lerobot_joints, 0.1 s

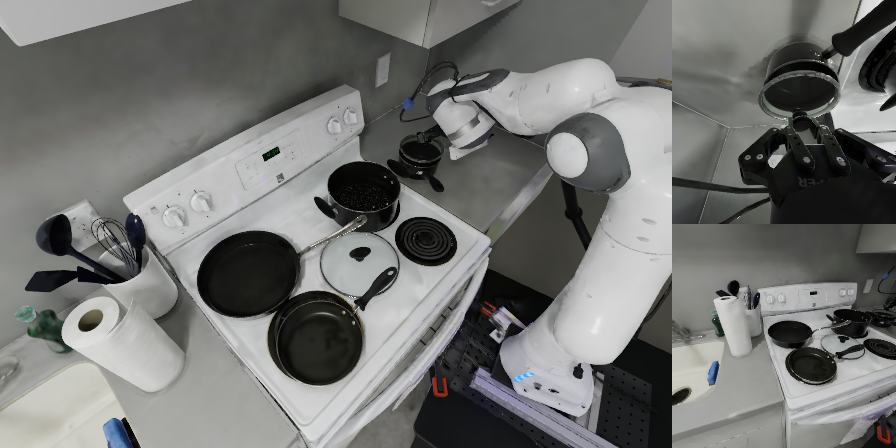R joints -9 13 -27 -122 67 167 -72, 539 -432 139, 58 -27 -76, 42 91 -1, 35. Camera 258 527 832, 35 -53 -77, -83 -56 0
{"j1.pos": -9.5, "j2.pos": 13.1, "j3.pos": -27.2, "j4.pos": -121.6, "j5.pos": 66.7, "j6.pos": 167.0, "j7.pos": -72.3, "grip.pos": 39}

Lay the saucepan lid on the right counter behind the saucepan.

{"j1.pos": -9.1, "j2.pos": 12.0, "j3.pos": -27.9, "j4.pos": -122.2, "j5.pos": 64.5, "j6.pos": 166.4, "j7.pos": -70.5, "grip.pos": 0}
